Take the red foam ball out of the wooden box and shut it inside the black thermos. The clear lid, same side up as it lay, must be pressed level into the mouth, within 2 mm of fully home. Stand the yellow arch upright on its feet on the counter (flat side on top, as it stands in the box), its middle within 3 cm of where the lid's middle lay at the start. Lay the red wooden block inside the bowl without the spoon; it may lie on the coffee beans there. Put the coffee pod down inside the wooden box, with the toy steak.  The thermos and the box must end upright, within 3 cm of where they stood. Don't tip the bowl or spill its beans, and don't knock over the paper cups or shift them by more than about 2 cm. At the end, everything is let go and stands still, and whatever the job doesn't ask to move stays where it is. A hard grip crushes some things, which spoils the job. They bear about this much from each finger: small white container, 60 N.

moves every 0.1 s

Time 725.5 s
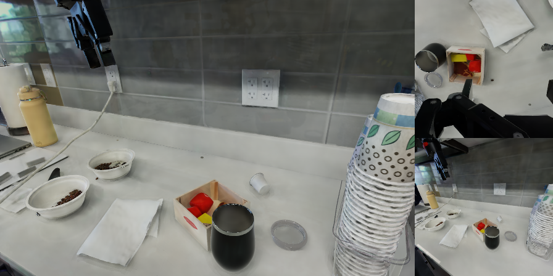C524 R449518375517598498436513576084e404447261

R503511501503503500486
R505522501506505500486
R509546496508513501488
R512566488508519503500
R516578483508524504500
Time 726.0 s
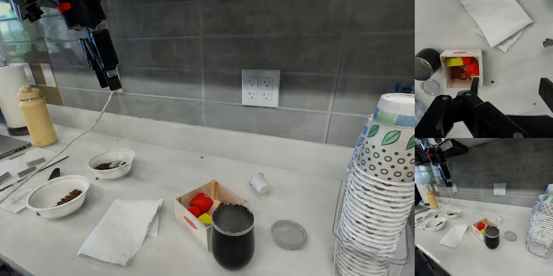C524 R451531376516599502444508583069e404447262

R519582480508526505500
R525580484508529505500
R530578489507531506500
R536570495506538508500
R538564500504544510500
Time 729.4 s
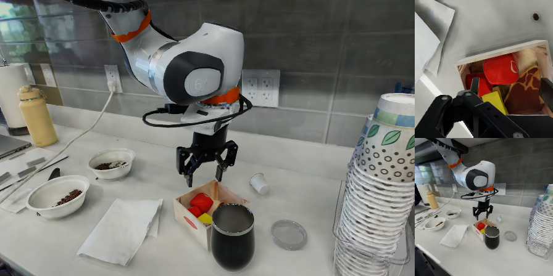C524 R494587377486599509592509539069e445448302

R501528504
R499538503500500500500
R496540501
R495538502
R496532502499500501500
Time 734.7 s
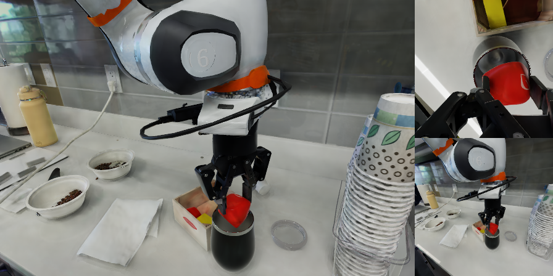C524 R510577343501600501588499547047e430442287

R497519496
R498511497
R499504498
hold
R499499498499500499514
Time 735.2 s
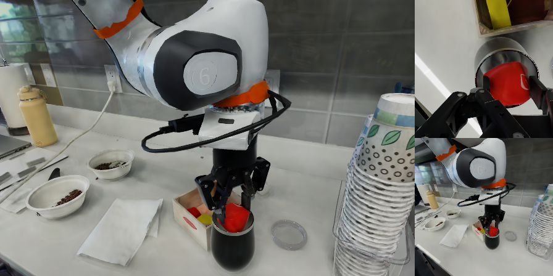C524 R509581342500600501588500547047e433443289

R499499498499500499511
R499499498499500499511
R499499498499500499506
R505490501
R510482503497500499500
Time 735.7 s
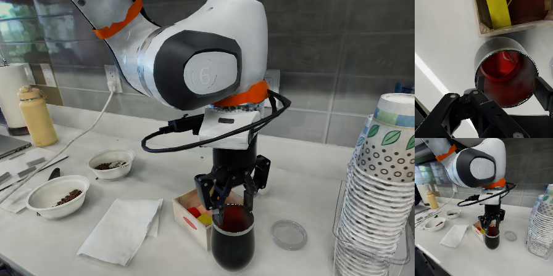C524 R510581342500600500588500548058e434443289

R530479515495501498466
R548479525493501497466
R563486533492502497468
R571497538491502498478
R573515540491503499488
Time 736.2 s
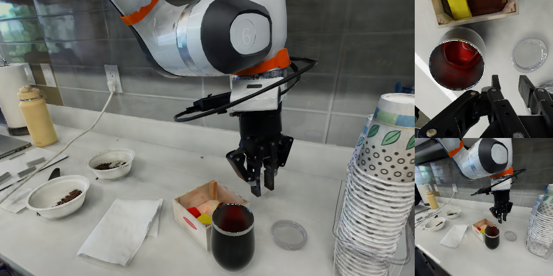C524 R526572350508599494587496549024e441445293

R574528541491503499500
R563549535490503499500
R553564530489502498500
R536565521490502499500
R525559514491502500500
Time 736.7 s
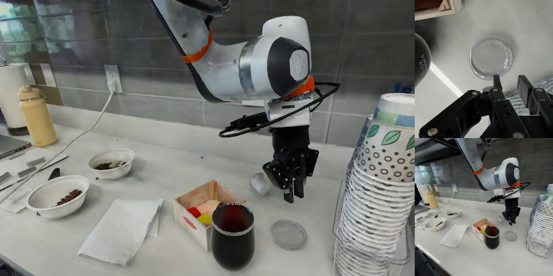C524 R544588360511598484588498548023e462456305

R518538509494502500500
R515520506496502499500
R512506503497501498500
R509500501498501498500
R506500500
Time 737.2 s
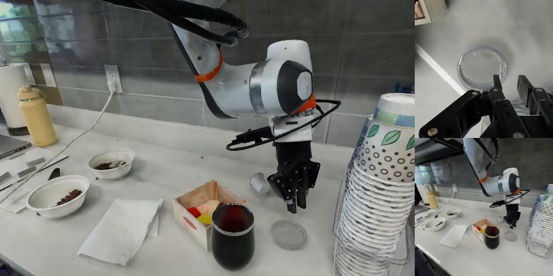C524 R547595362510598482588499548023e468461310

R504501499
R503502499
R502502500
R501502500
R500502499
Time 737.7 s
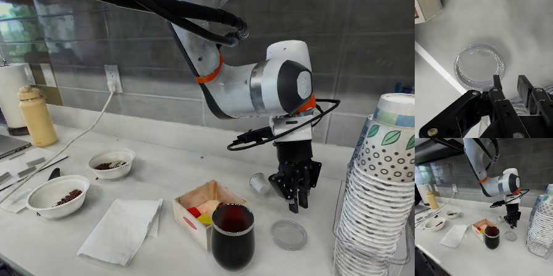C524 R548595362512597481588499547023e468462311

hold
hold
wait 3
R503507499
R506515498501500499500
R507524496
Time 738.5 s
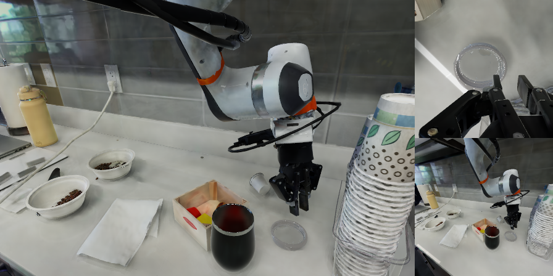C524 R548597361511597480588500547023e469463312

R507530496
R504529497501500500500
R501526499
R501517502
R502509503
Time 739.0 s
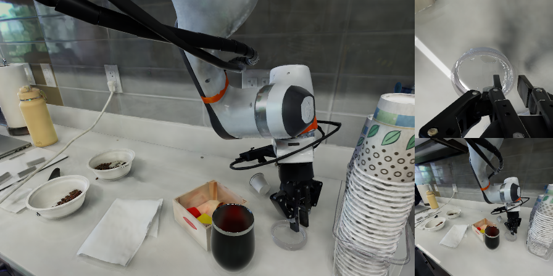C524 R548606359510597478588501547023e472467314

R502503504
R503500504
R503500504502500499477
R502501503502500499477
R501501502501500499479
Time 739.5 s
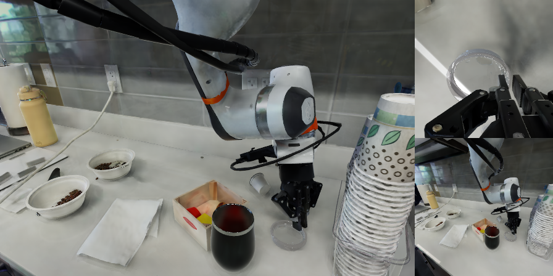C524 R549606360511597479588500547009e472467314

R500502501501500500489
R496491498500500501492
R492480496498500503492
R491456495500498504492
R490433495501497505492
R488415496503494506492
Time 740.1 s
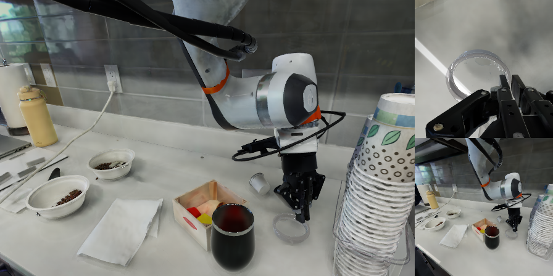C524 R550598360510597480588500547008e469463312

R486405496505493506492
R476408492506492506492
R466415487507491506492
R444441478507491506492
R426465471507491506492
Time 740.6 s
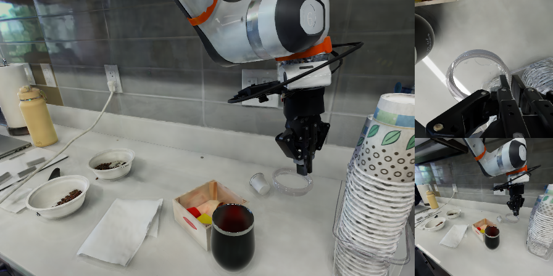C524 R545569359509599488585499553008e455451301

R413490465506491506492
R409506463506491505492
R422516468506491504492
R437521472505492503492
R459514480504494502492
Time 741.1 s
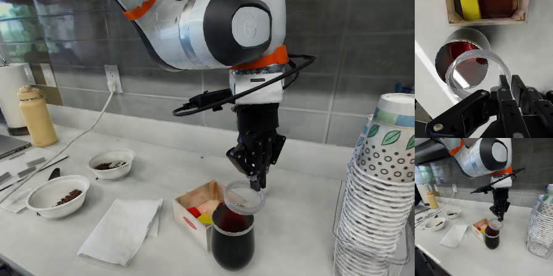C524 R520572350504600493581501559008e439444292

R475506488503496501492
R486499494503497501492
R491495497503497500492
R492495498502497501492
R492495498502497501492
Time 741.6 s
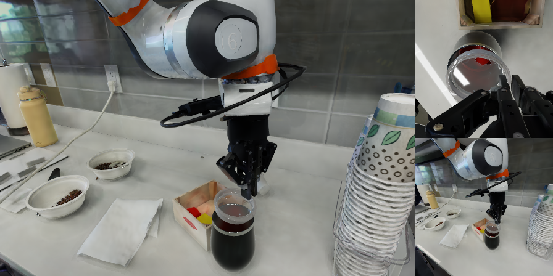C524 R517574348504600495580500560008e436443291

R493496497
R496496497
R498498497
hold
hold
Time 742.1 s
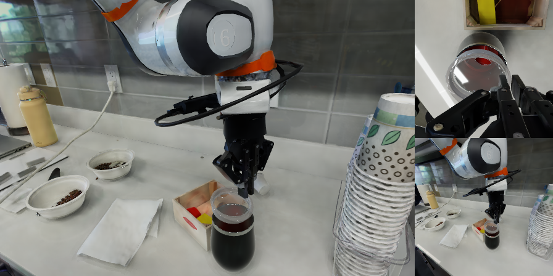C524 R515573348504600496578499562008e434443289

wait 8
R502505502
R504508503500501499492
R504512502
R504515501500501500492
R504513500497501498492
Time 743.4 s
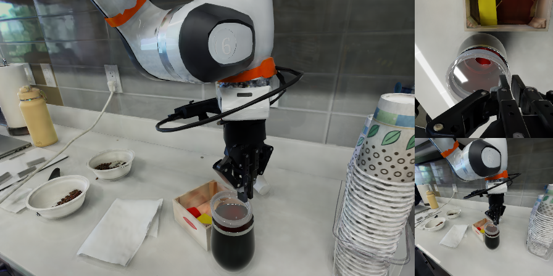C524 R515576347503600496578501562008e435443290

R504509499495501495492
R506505499493501493492
R506502500492501492492
R505502501491501491492
R505503502490501490492
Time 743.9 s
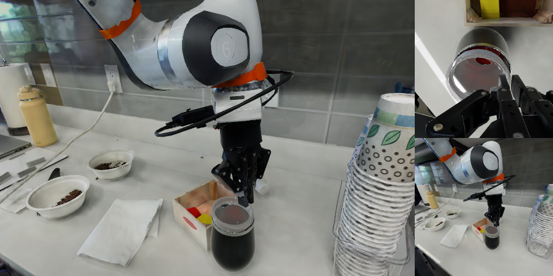C524 R516577347509599488578501563008e437444292

R503505503492502492492
R502507503495502495492
R502506502497502497492
R503504502498501498492
R504500502499501498540
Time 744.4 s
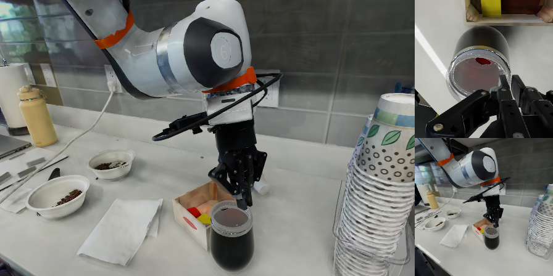C524 R515579347512598483578501562008e438444293

R504496503499501498540
R504496503499501497540
R504496502499501498538
R503497501499501498529
R503497501499501498520
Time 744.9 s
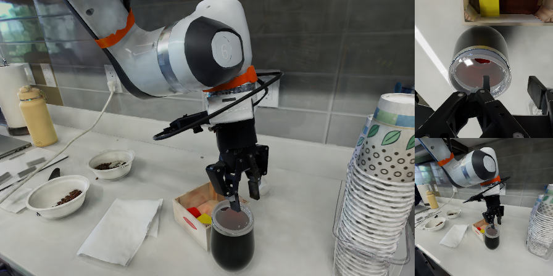C524 R515579347513598484578500562051e438444293

R504501502499501497510
R505505503499501497500
R505510503499501497500
R504515504
R502518503
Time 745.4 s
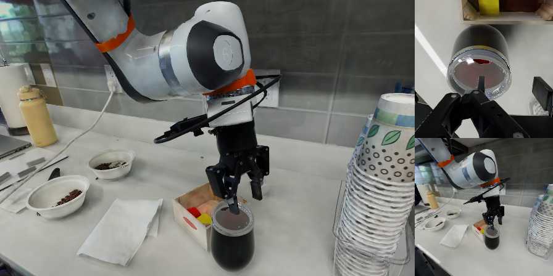C524 R516581347514597482578500562056e439444294

R501519503500501499500
R501515502
R502510502
R502507502
R503504502
